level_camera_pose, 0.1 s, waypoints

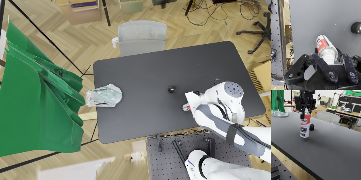R 380 782 141, 1 100 0, -19 0 98, 53. Camera 928, 0 95 30, 100 0 0
R595695285501600500481500598053

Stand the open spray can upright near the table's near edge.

R596699287500600499479501598012
